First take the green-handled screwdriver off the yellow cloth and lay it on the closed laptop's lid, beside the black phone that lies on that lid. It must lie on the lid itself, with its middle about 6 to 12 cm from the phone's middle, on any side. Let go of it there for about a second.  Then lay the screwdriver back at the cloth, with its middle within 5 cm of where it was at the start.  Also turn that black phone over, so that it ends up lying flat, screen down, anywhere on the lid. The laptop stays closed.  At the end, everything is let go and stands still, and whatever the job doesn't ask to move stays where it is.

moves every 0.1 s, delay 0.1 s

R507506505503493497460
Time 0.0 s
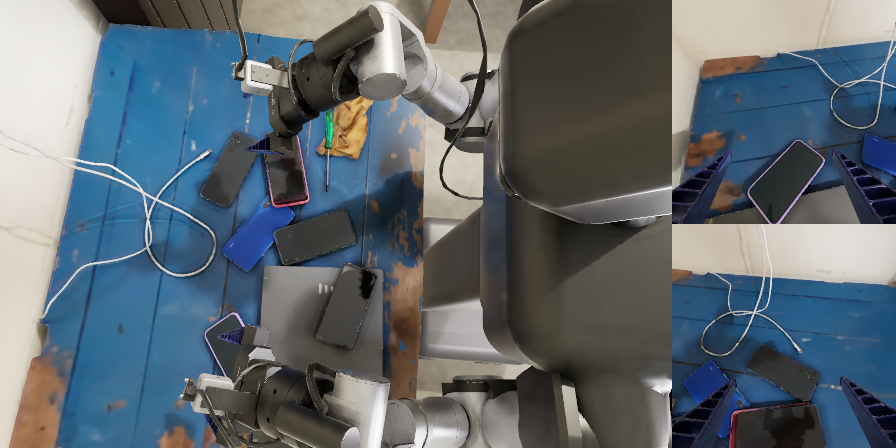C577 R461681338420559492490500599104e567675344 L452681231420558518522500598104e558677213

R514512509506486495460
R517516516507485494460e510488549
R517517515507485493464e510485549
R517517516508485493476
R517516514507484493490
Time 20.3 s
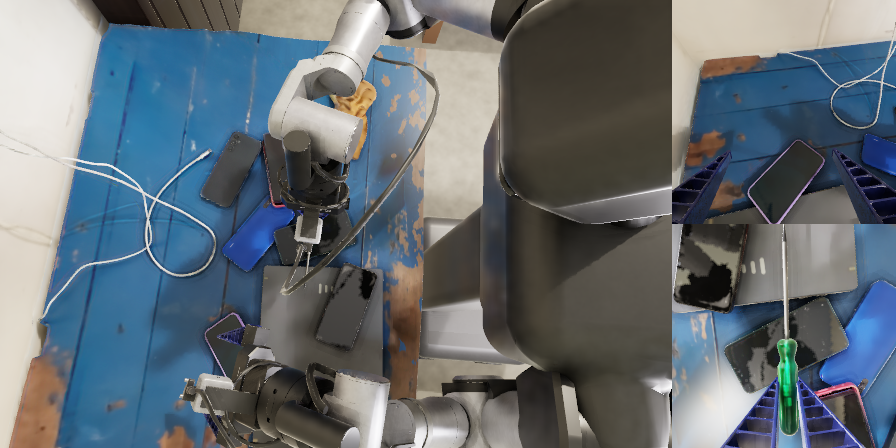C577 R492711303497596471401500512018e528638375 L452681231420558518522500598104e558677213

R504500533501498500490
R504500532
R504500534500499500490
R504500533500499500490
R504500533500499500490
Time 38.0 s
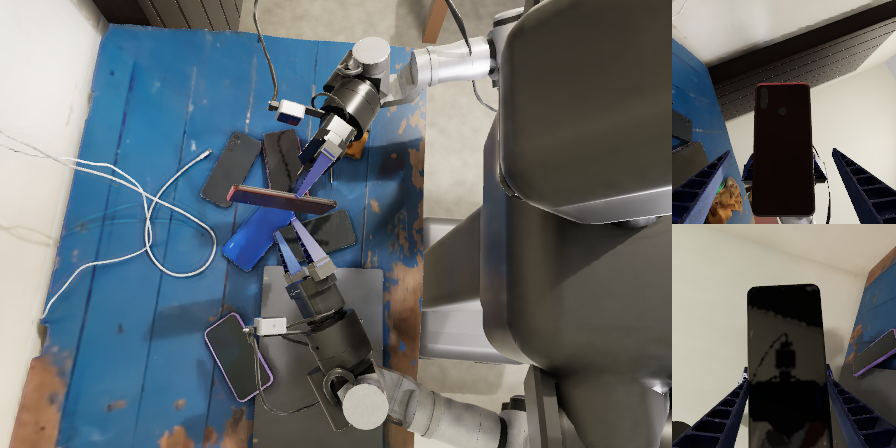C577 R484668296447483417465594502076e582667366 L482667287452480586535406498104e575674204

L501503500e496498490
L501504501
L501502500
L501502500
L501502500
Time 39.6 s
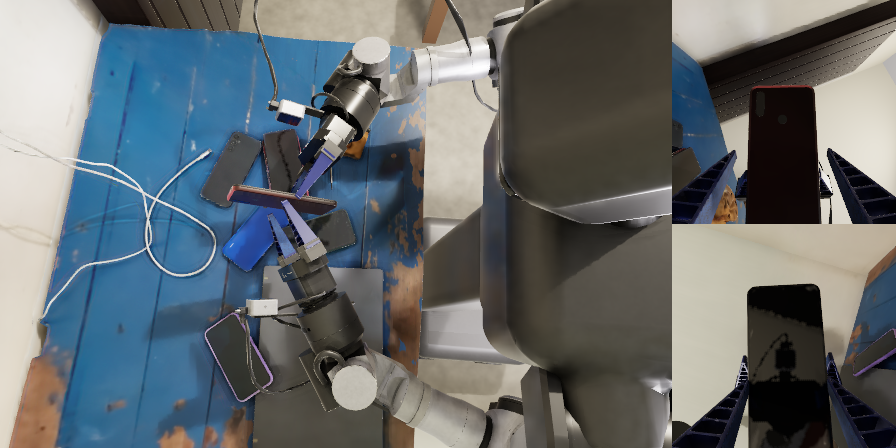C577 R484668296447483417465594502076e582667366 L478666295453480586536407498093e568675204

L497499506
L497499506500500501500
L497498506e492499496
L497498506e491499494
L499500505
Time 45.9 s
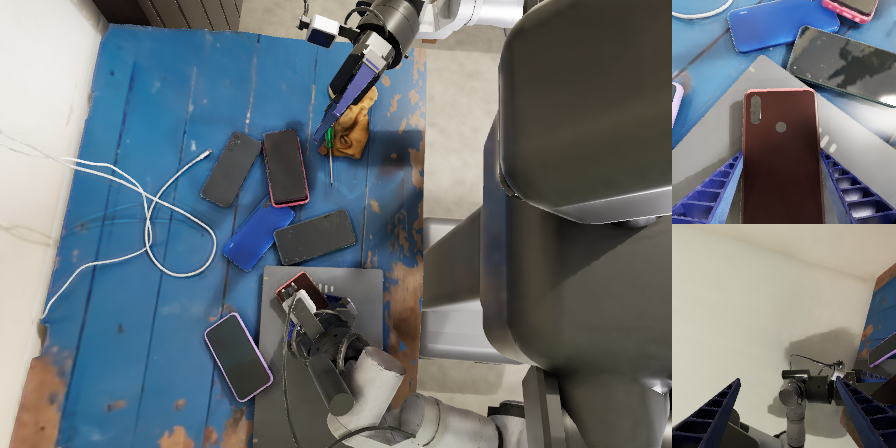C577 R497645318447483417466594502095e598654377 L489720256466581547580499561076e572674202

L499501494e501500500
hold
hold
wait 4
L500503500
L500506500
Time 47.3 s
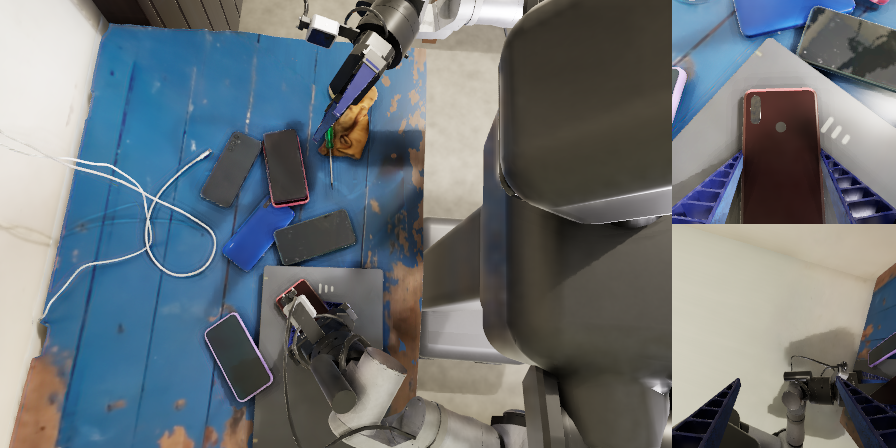C577 R497645318447483417466594502095e598654377 L488723254464582545579500562076e572673199

L500507500
L500500500
L500500500500500500490
hold
hold
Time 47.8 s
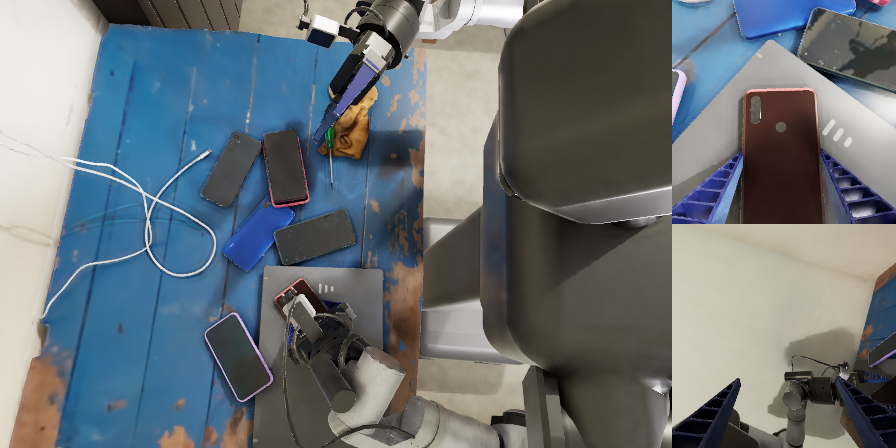C577 R497645318447483417466594502095e598654377 L488723255464581545579501562076e572673199

L500501500500500500517
L500501500500500500517
L500501500500500500514
hold
hold
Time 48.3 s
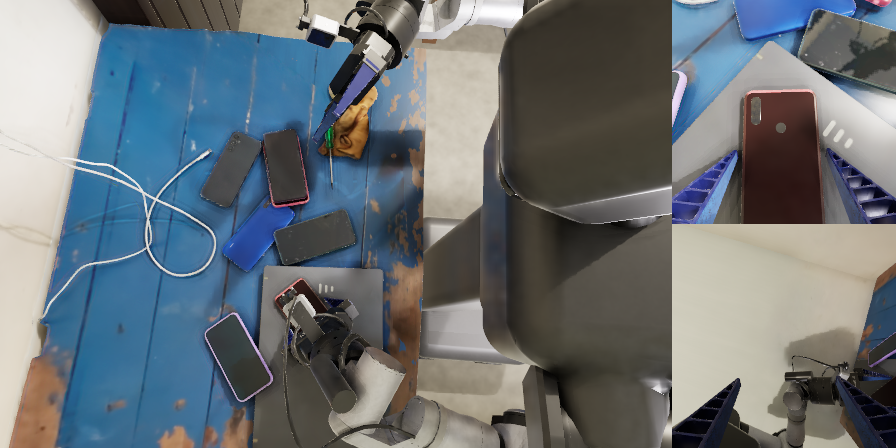C577 R497645318447483417466594502095e598654377 L488723255463581546579501561091e571673199

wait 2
L500489499
L500478499
L498470501
L498470501
L498481500e491498492
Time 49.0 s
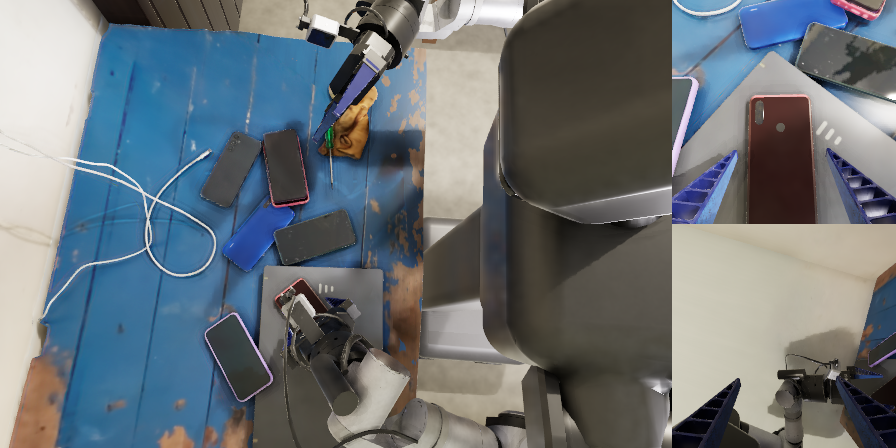C577 R497645318447483417466594502095e598654377 L488714255464582545579500562091e570673198

L498492500e495498493
L499498501
L499498502
L499498501
hold
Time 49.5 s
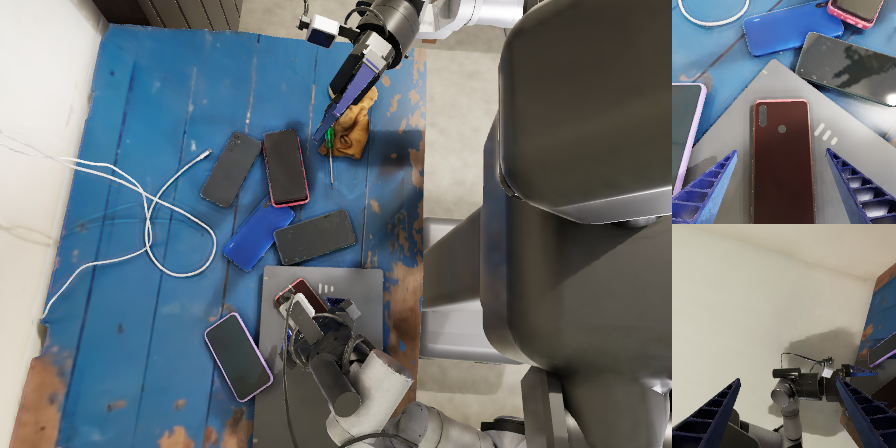C577 R497645318447483417466594502095e598654377 L488713254464581545579501562091e568673197

hold
hold
hold
hold
hold
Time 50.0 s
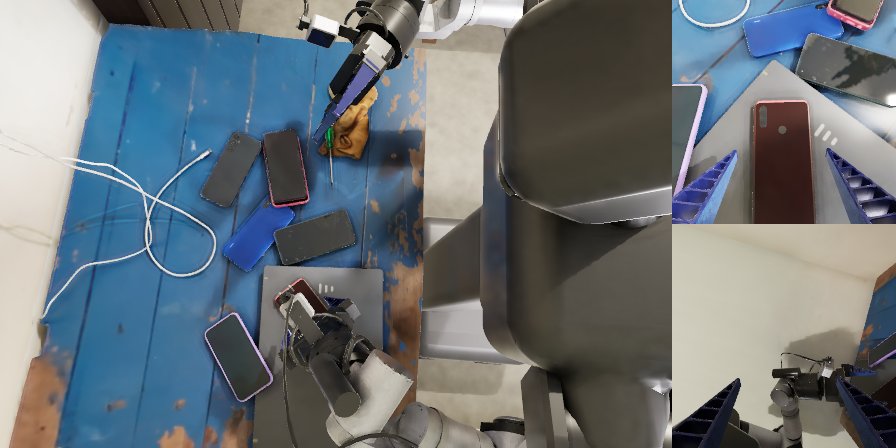C577 R497645318447483417466594502095e598654377 L488712255463581545579501562091e568673197

hold
hold
hold
hold
hold
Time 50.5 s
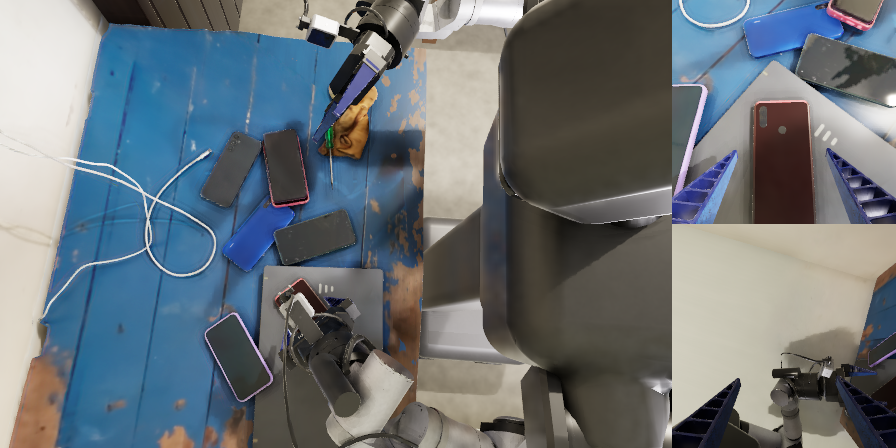C577 R497645318447483417466594502095e598654377 L488712255463581545579501562091e568673197

done
